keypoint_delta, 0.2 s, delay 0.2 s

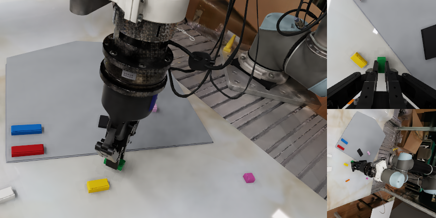R 22 398 353, 1 100 0, 31 0 95, 15. Camera 427, 16 61 78, 97 -25 0

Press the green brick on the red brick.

R465473507499499505482501479
